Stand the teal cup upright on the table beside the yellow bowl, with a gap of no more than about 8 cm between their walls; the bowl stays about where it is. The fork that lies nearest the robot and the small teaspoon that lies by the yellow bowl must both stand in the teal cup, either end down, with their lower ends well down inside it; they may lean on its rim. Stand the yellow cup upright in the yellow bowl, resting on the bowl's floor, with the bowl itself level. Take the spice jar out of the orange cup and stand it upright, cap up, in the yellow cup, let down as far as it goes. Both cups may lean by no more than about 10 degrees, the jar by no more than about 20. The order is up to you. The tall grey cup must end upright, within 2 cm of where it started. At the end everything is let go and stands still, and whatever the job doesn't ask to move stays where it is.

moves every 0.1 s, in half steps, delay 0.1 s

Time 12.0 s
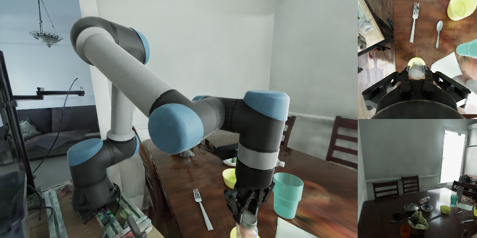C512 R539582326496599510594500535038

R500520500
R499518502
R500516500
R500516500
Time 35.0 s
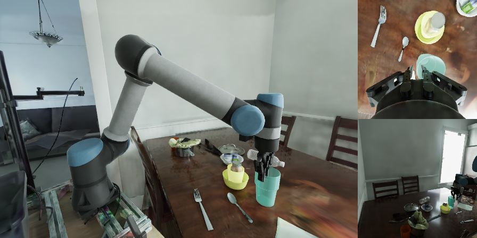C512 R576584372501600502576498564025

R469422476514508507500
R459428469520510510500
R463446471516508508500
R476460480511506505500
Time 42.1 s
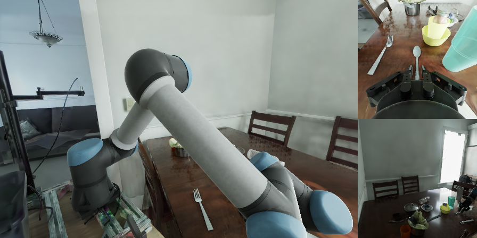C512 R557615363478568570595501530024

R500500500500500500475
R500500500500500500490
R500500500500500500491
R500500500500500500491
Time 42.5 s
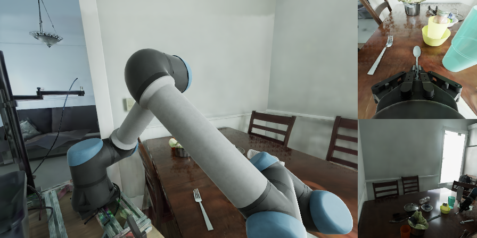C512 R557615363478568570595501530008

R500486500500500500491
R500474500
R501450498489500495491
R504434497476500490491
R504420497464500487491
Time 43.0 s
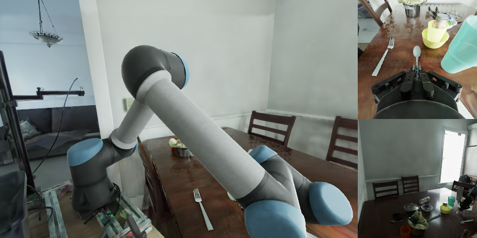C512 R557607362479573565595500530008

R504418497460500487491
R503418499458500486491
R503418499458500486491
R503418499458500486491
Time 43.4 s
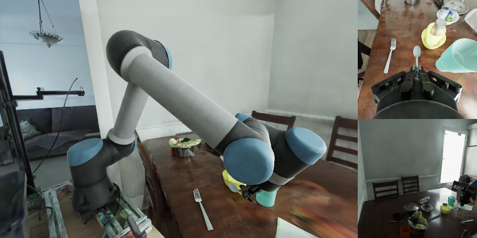C512 R557592362486589544595500530008

R504418500460500487491
R511418505460500487491
R516420508460500487491
R524422514458500486491
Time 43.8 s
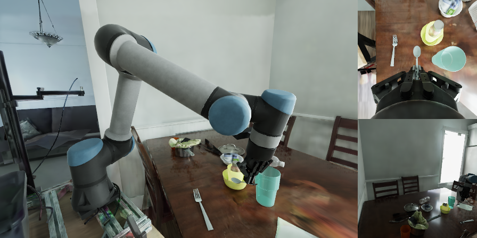C512 R559577362494598519595500530008

R532426517458500486491
R544432524458500486491
R550436526458500486491
R559442531458500486491
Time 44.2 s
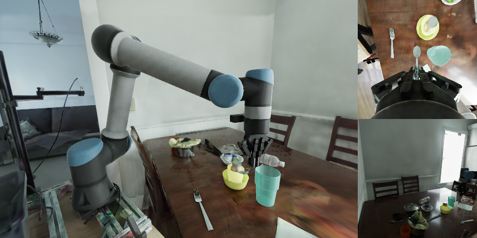C512 R565565365502600492595500530008

R562448532458500486491
R566452534460500487491
R565454536460500487491
R563458535462500486491
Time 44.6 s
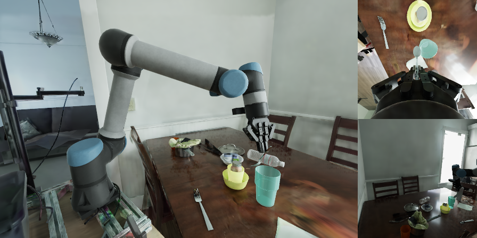C512 R576555371510593466595501530008

R559464533464500487491
R546474524473500491491
R533482518483500494491
R517494511493500497491
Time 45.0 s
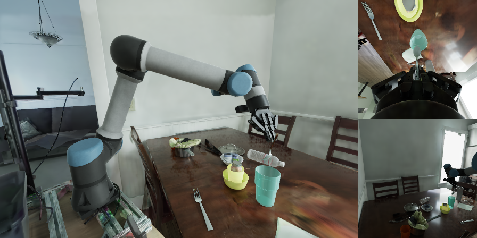C512 R584549375516585449595500530008

R510500507
R505504504
R503504504
R503504504
R504504502
R504502502
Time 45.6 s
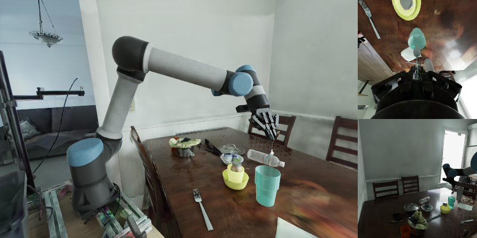C512 R585549376516584448595500530008

hold
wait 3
R504524500
R509584500
R509654500
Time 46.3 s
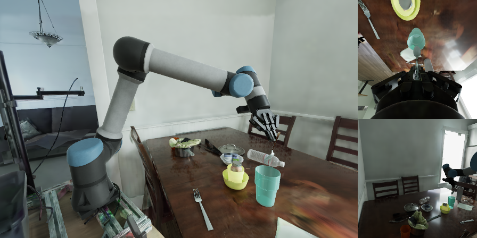C512 R586554376517584448595499530008

R502696501
R491688500
R487634500
R489564499
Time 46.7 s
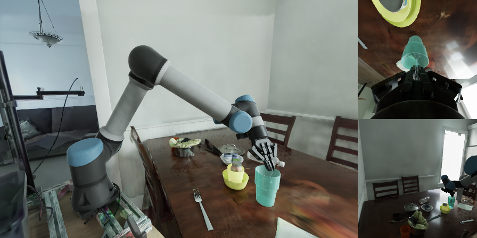C512 R586586376517584448595499530008

R494518499
R496504498
R496504498
R496502498
R496502498
hold
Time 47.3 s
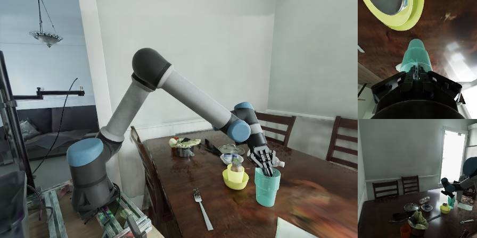C512 R585588376517584448595500530008

hold
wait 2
R500498500500500500517
R500498500500500500517
R500498500500500500517
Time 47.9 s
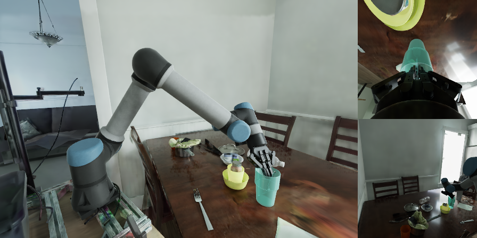C512 R585588376516584448595500530017

R500498500500500500508
R500486500
R500474500
R490444497504500502500
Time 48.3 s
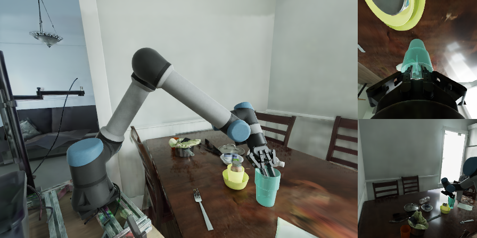C512 R585586376516584448595500530025

R482420496506500501500
R457414488518502504500
R439428484526502506500
R443452486526502506500
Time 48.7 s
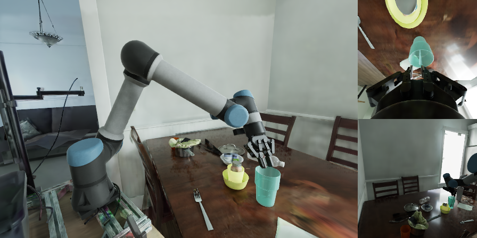C512 R578573374513589456596500529025

R462468491516502503500
R485486495506502501500
R493494497
hold
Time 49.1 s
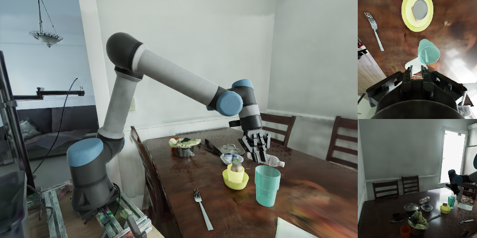C512 R573569373512592463596499528025

hold
hold
R492512494505498504500
R472542475513498515500
R439582453526498528500
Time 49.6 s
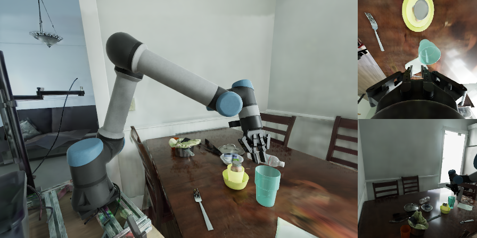C512 R572571372509593466596501529025

R403616438543498541500
R372632438559498544500
R354630449572502544500
R347614468581508535500
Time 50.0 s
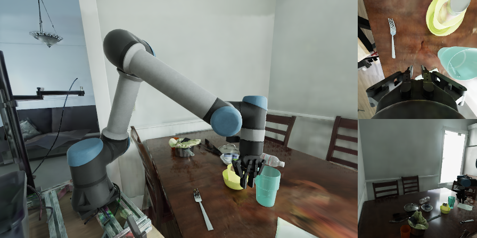C512 R550593361484599499593516533025

R355590488587516527500
R374560503587522513500
R400534509581526503500
R428516512566528496500
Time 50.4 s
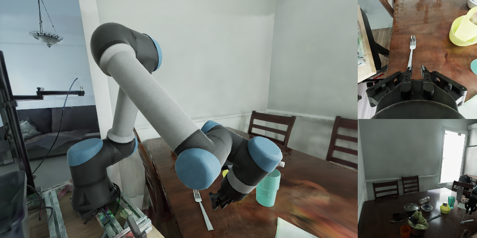C512 R526605360477582552596509528025

R453506510549524495500
R474502507531518495500
R489502504512508497500
R497504501
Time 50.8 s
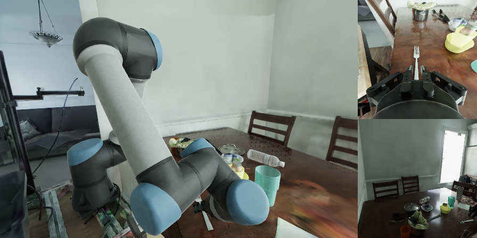C512 R520605361488568572599500517025

R499504502
hold
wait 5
R500518504
R497552516
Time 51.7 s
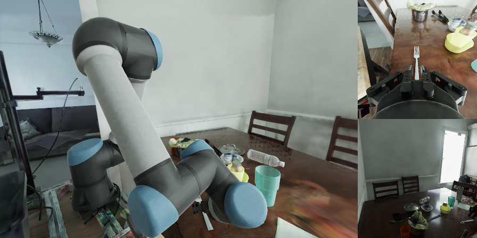C512 R520606361487568572598500517025

R494566522
R495542515
R498512504
hold
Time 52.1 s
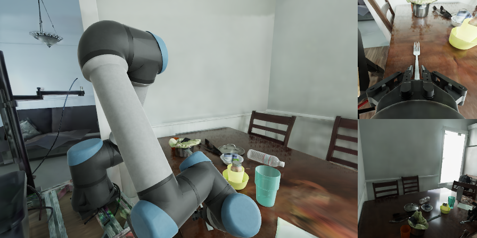C512 R519615364487568572598500517025

hold
hold
R500500500500500500475
R500500500500500500475
R500500500500500500475
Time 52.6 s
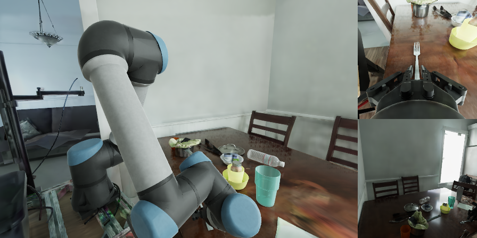C512 R519615364487568572598500517011

R499500502500500500488
R502498501500500500488
R502498501500500500488
R500484500
R501472498
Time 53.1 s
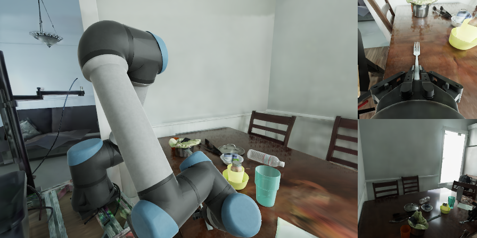C512 R519614364487568572598500517012

R501440498488500497490
R502418496476500495490
R506396496461500492490
R512394499457500493490
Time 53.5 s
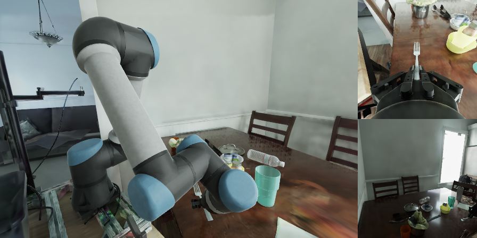C512 R520601363489577563598500517012

R527394504455500492490
R539398508457500493490
R559408511457500493490
R572416512458500491490
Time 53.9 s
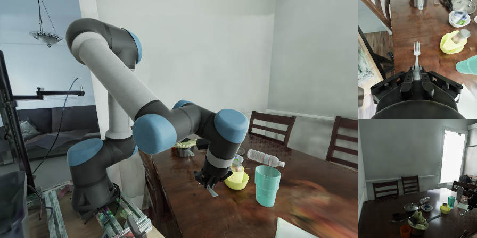C512 R526583364492592539598501517012

R586428515456500490490
R590434517458500491490
R593438518455500492490
R593438518457500493490
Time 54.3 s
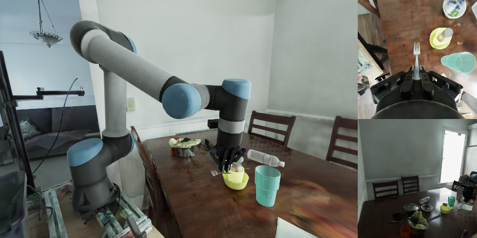C512 R542571367498599513598500517012

R594438517457500493490
R594440517457500493490
R593440518457500493490
R593440518455500492490
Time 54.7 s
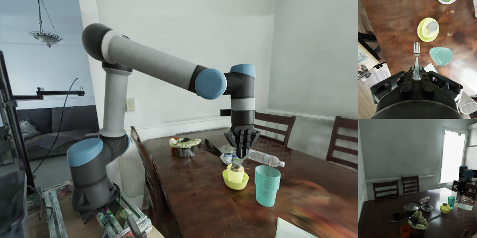C512 R559560371502599484599500517012

R593440518457500493490
R593440518457500493490
R587444518461500492490
R581448517461498492490
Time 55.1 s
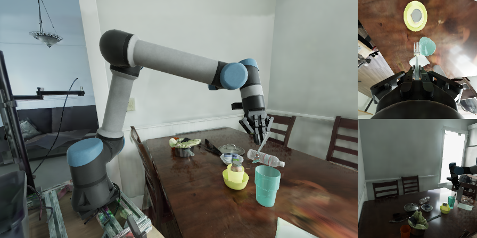C512 R576548374507591458599500517012

R558462513473498496490
R542472509481500498490
R520488505494500499490
R510496503
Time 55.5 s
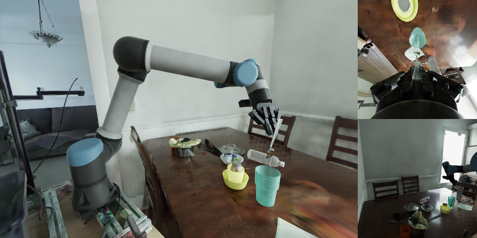C512 R585543376509584446598500517012

hold
hold
hold
R504526500
R512592499
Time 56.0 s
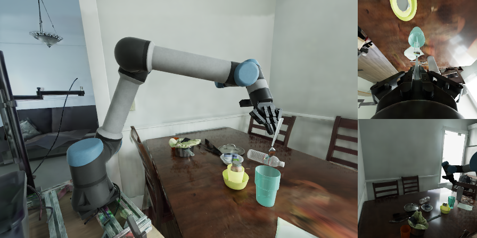C512 R585544376510584447598500518012

R513670500
R503716499
R489708499
R485648499
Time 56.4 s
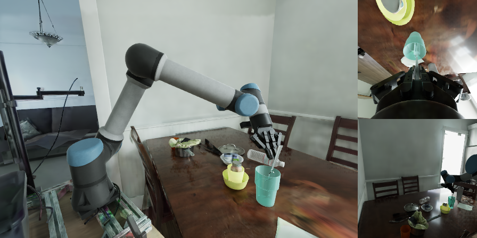C512 R586577376510584447598500518012

R489570499
R496518500
R498502499
hold
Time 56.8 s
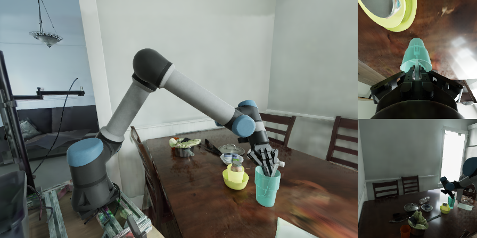C512 R585586376510584447598500518012

hold
R498502499500500500522
R498502499500500500522
R498500499500500500522
R500498500500500500513
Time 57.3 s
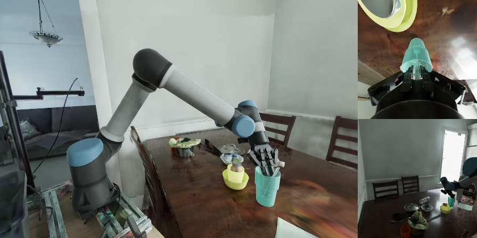C512 R585586376510584447598500518032

R497486512
R495474524
R494440544
R493412556
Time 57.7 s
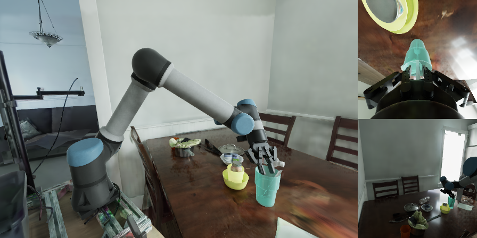C512 R584583379509584447598501518033

R494412550
R496432536
R500464518
R502480510
